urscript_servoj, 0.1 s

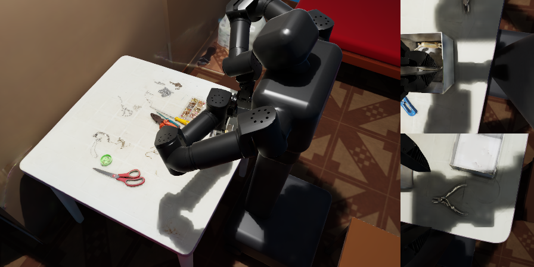R joints -92 -28 114 -137 77 -70 33, 179 -112 42, 0 0 -100, -98 -19 0, 94. L joints -69 30 -105 -129 -33 23 -89, 225 25 29, -2 9 -100, -17 98 9, 5. Camera -81 794 1232, 27 -51 -82, -89 -46 0
servoj([-1.6122, -0.4854, 1.9865, -2.3884, 1.3363, -1.2255, 0.5834]) # right
rq_move(0) # right
servoj([-1.1960, 0.5290, -1.8318, -2.2466, -0.5776, 0.3960, -1.5493]) # left
rq_move(242) # left

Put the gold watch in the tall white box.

servoj([-1.1945, 0.5285, -1.8350, -2.2414, -0.5797, 0.3939, -1.5449]) # left
rq_move(202) # left
